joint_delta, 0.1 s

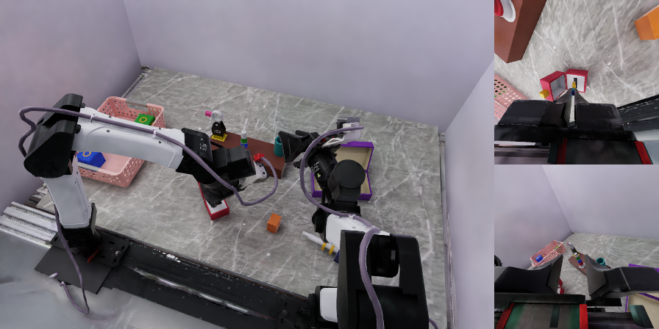R joints 14 73 21 67 -27 30, 324 -128 248, 72 65 24, 69 -62 -38, 48. L joints -62 102 73 -46 -19 -11, 206 24 76, 40 -7 -91, -70 -67 -26, 7. Camera -211 -204 799, 59 21 -78, 33 -95 -1

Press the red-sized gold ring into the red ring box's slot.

R500500500500500500501 L496506492512493496493
